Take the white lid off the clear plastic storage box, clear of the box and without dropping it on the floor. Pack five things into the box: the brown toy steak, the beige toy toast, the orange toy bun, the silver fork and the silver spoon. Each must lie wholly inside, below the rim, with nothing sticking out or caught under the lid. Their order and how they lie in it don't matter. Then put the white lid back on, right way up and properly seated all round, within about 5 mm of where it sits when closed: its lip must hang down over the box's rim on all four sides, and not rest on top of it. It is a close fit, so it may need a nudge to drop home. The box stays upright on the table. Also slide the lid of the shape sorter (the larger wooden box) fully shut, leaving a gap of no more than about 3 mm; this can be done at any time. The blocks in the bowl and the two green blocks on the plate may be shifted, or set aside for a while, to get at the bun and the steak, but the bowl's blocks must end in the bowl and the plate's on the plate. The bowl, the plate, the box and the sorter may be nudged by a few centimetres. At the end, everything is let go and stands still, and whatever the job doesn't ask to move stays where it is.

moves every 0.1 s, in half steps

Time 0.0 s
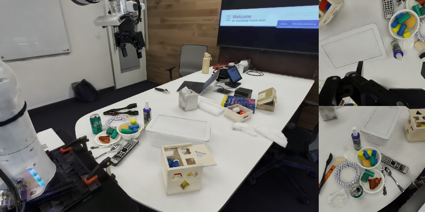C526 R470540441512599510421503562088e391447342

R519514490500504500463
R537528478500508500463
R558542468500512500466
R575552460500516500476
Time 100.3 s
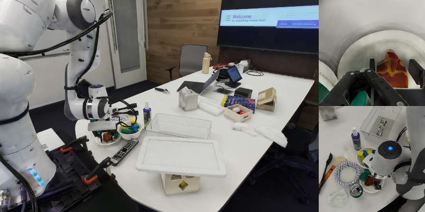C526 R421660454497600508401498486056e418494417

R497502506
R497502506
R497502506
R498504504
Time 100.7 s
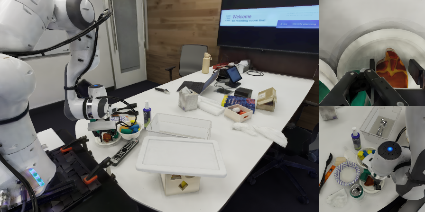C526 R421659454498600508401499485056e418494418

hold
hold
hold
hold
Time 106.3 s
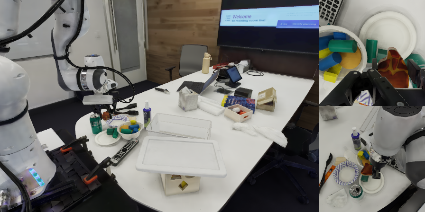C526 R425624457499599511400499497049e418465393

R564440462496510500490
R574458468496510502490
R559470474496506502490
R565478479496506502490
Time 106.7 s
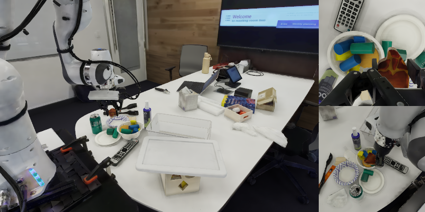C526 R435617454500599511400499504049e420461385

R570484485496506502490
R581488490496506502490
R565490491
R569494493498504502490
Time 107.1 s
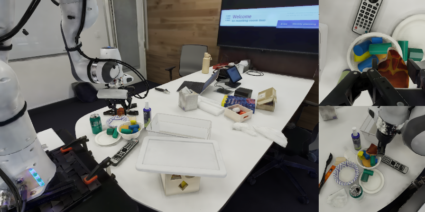C526 R448615453501599510400500509049e424461383

R571498495498504504490
R581502496498506504490
R564504499498504504490
R568504499498504504490
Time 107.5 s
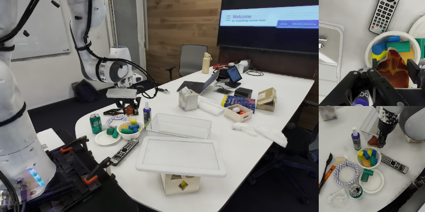C526 R460614453502599510401501513049e428462381

R572506500498504504490
R584504501498506504490
R568504499498504504490
R570504499497504506490
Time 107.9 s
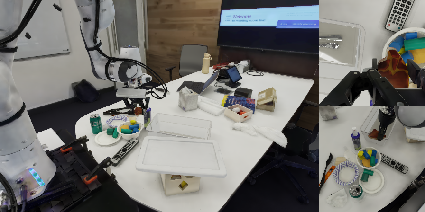C526 R472614453502599510402501517049e433464381

R575506498497506506490
R585504499498506504490
R568504501498504504490
R570506501498504504490
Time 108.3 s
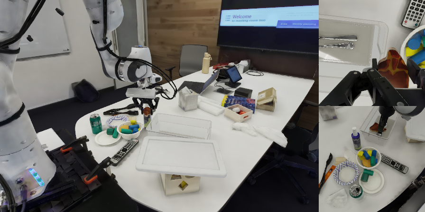C526 R482614452503599510402501521049e437466381

R574506502497506506490
R584506501497506506490
R568504501499504506490
R570518501500504504490
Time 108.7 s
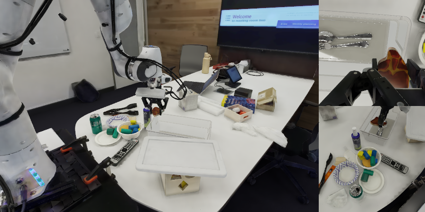C526 R495614452503600509404501526049e442470381

R570530503500506504490
R578540504499508506490
R560534504499506506490
R546552505
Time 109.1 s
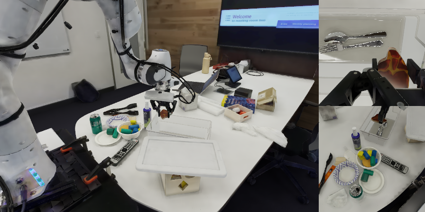C526 R505618452504600509405501531049e446475382

R534570506
R529586507
R523570508
R519576510
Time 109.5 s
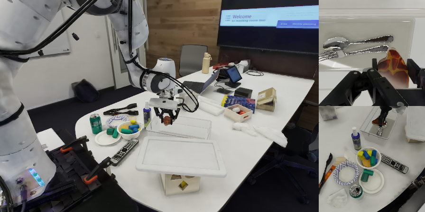C526 R509629451501600508405499532049e452484386

R515580512
R511588511
R509574509
R509568511500494498490
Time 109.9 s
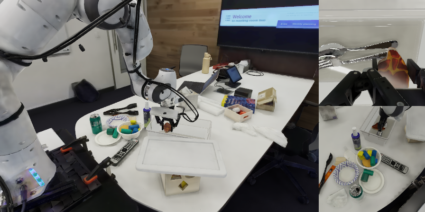C526 R509641451500600508406497533049e456492388

R509558511500494496490
R509550511500494496490
R509544511500494496490
R509534509500494496490
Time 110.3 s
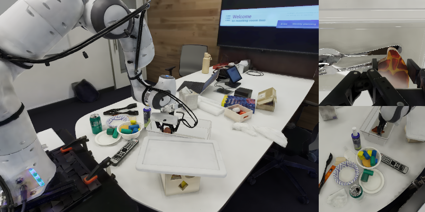C526 R509649452500600508405498533049e458498391

R509528507500494496490
R509522507500494496490
R509520507500494496490
R507520507500494496490
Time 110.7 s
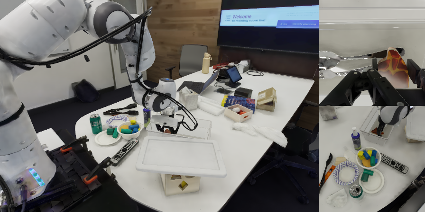C526 R509652452500600508406498533049e459500392

R508522505500494496490
R508522505500494498490
R508516505500494498490
R508510505500494496490
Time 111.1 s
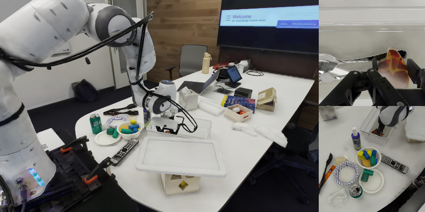C526 R509655452500600508406498533049e459503392

R508504505500494496514
R508502505500494496514
R506500505500494496514
R506500505500494496507
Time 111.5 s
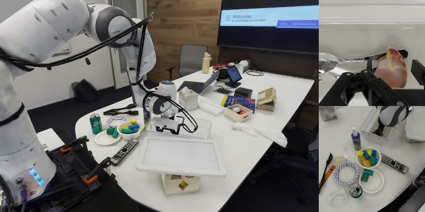C526 R510655452501600508405498532063e459503392

R504502502
hold
hold
hold
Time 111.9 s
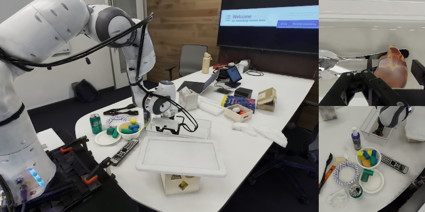C526 R510655453502600508405499530063e459503393

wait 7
R500474500
R500448500
R498404500
R494366497
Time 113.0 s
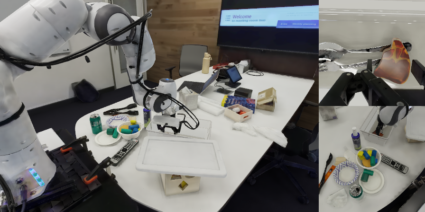C526 R513650454504599510405501530063e458500392

R483344490497516506474
R474336481495534510474
R454352477495548512478
R436372477495554512488
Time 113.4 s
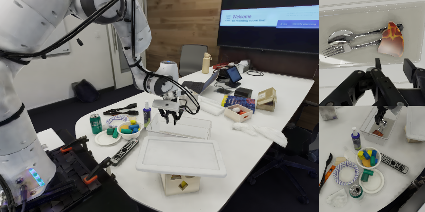C526 R514629456505599510410500543039e452487389

R408412480495554512500
R387444482493552511500
R393466481493542509500
R391480483493540509500
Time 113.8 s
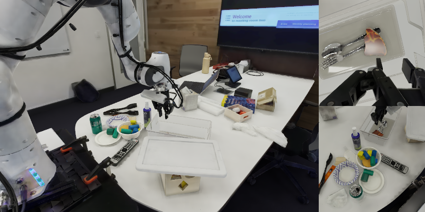C526 R502622457504600508421498562037e444478390

R393482483495542508500
R401484484495540506500
R397482487497542506500
R395482489498544504500
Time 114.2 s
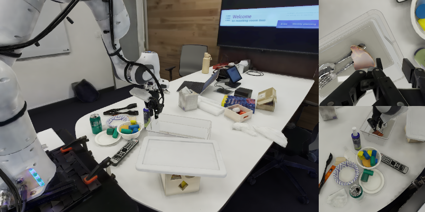C526 R489622459502600505434498575037e437474393

R401482488498542504500
R399482489498542504500
R397482489498544504500
R403482488498542504500
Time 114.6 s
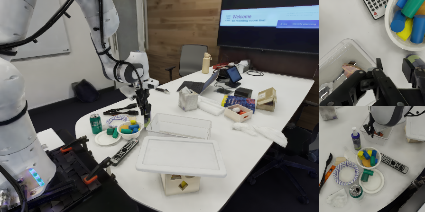C526 R475622460502600503449498586037e429472395

R401484488498542504500
R399484487500544504500
R405486486500542504500
R405496486498546504500
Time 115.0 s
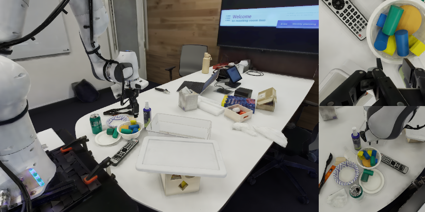C526 R462622462502600502466498594037e422470397

R405508486497550506500
R429506485498540504500
R443524484500528504500
R459536484500518502500
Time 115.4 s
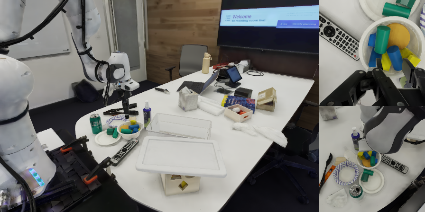C526 R452624463501600502482499598037e418470399

R468548483500514502500
R471550485498512502500
R475548487498510504500
R481540490500508504500
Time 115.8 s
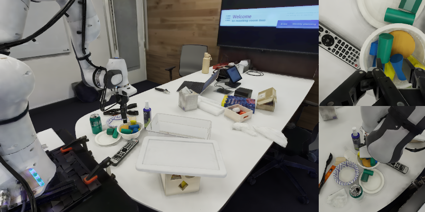C526 R449631462501600501484499599037e417473403

R486532495500508504500
R490526497500506504500
R490524499500506504500
R490522499500506504500
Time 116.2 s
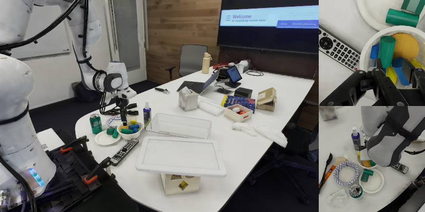C526 R448634461501600501484499599037e418475405

R490522499500506504500
R490520497500506504500
R490514497500506504500
R490510497502508504500
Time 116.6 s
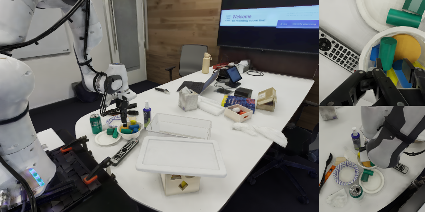C526 R448637461502600501484500599037e418477406

R490506497502508504500
R490504497500506504500
R490502497500506504500
R490502497500506504500
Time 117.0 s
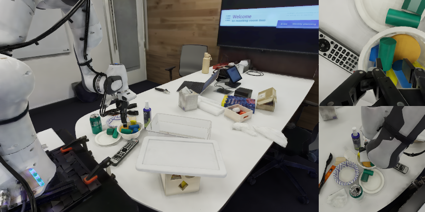C526 R448637462502600501485499599037e418477406

R492502495500506504500
R494502495
R497500494
R499500494
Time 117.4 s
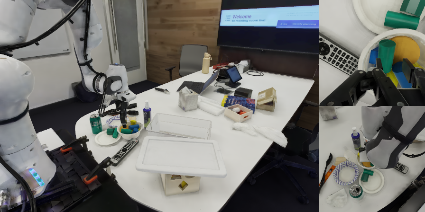C526 R448637462500600501487499599037e419478406

R498498496
R498498496
R496498496
R496498496
R496498496
R498498496
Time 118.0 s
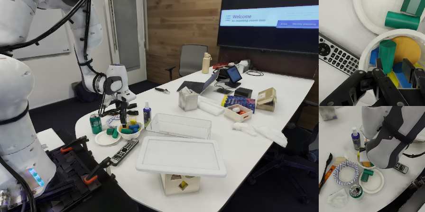C526 R447638461500600501487499599037e419478406

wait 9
R500514500500498500500
R500532500500494500500
R502548500
R502562502
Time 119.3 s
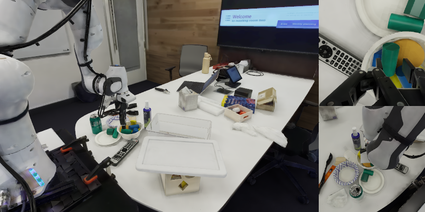C526 R446639460499600500487500599037e419479407

R505566509
R510564515504496498500
R512550519504496498500
R512538519504496496500
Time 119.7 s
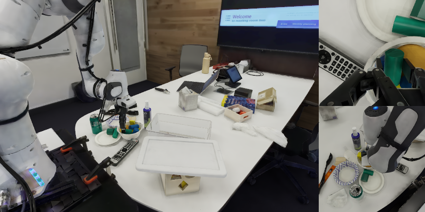C526 R446645459499600499487501599037e421482410

R512530517504496496500
R510524515504496498500
R509522513504496498500
R509522513504496498500
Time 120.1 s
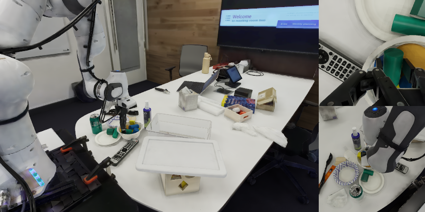C526 R447646460499600499487501599037e421484410

R509520513504496498463
R505514511504498498463
R503508508502498498467
R502502504502500500471
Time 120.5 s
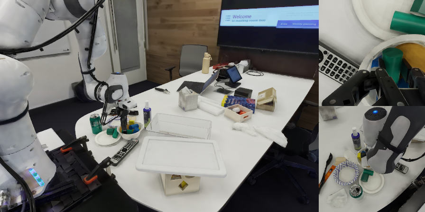C526 R447648461500600501485499599030e422486411

R500500502500500500471
R500500502500500500471
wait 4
R500474498
R500450496
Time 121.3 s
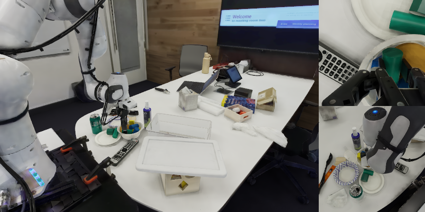C526 R448648461500600501485499599030e422485411

R500426496
R499404492
R494416483
R491434473
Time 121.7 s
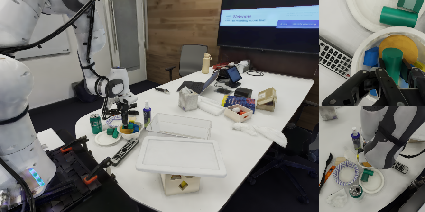C526 R449641464500600503485497599030e421481409

R489456469
R489472467494500501490
R491478469494500501490
R491478473494500501490
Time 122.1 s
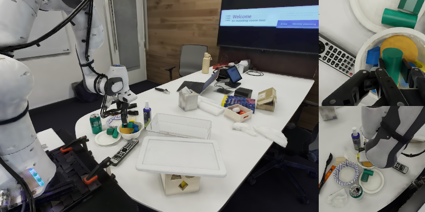C526 R448639463500600503486497599030e420479407

R492478479
R493480487
R497488494
R498496498
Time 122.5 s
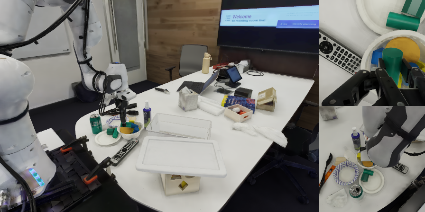C526 R447635461500600501485499599030e419476405

hold
R502506500
R502506502
R502506502
R502506504
R502506504
R502506504
R502506504
R502506504
R502504504
R502504504
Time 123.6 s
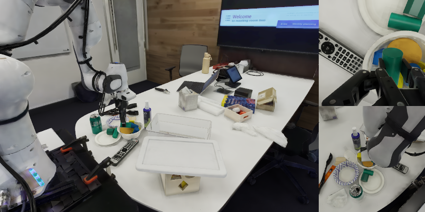C526 R447636460499600501485499599030e419476405

R503502506
R501502506
R502500504
hold
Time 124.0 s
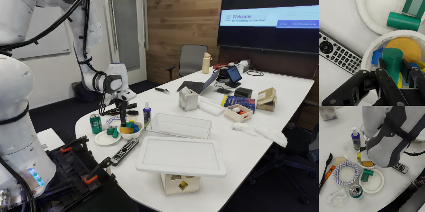C526 R447636461500600501485499599029e419476405

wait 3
R488500477500500498490
R479500456500500496490
R467500430501498494490
R457496411503498492490
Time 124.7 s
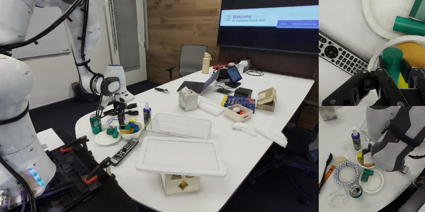C526 R446637457500600501486500599029e418476405

R454488403503498492490
R452484398503500492490
R453482396503500492490
R454482399503500492490
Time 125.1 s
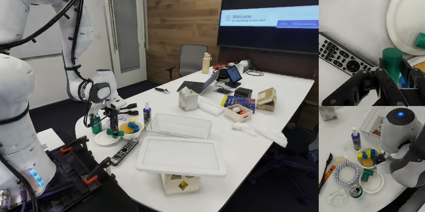C526 R439640443504600501485500599029e415474405

R466482424503500494490
R476508445
R486530464
R491548473
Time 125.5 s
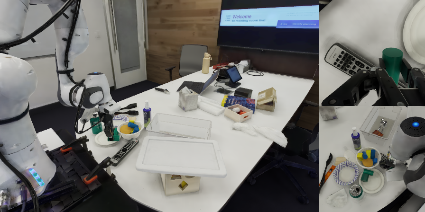C526 R435642435506600501484500599029e413475406

R492550479
R495552485
R501546494
R504542500
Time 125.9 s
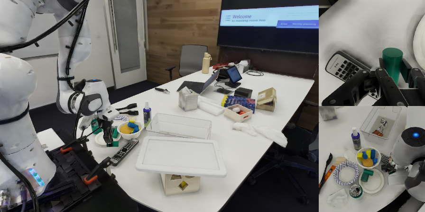C526 R434648432507600501484500599029e414480410

R504536502
R504530502
R502526502
R502522502
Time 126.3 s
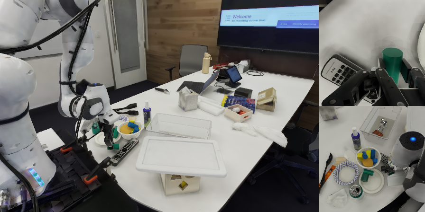C526 R434653432507600501484500599029e416485413

R500522502
R500520502
R500514502
R502510502
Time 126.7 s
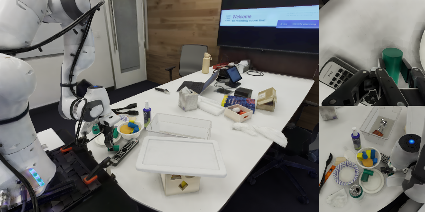C526 R434655433507600501484500599029e416488415

R502506500502502500514
R502506500502502500513
R502506500502502500513
R502506500502502500506
